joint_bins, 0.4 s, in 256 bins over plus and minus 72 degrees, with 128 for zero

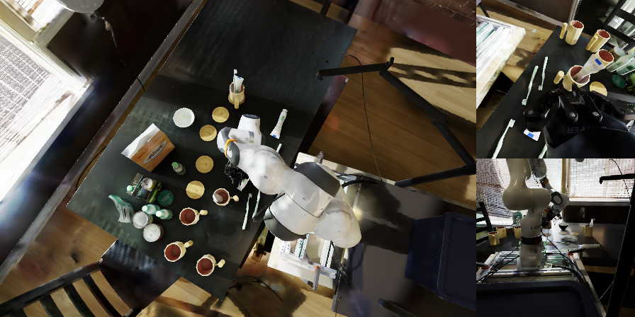R joints 36 26 -61 -140 62 104 4, 381 -25 158, -5 69 -72, 96 22 15, 29. Camera 321 139 1337, 8 -23 -97, -95 -32 0

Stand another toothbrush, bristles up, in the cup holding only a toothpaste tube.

129 128 132 133 101 138 95 85
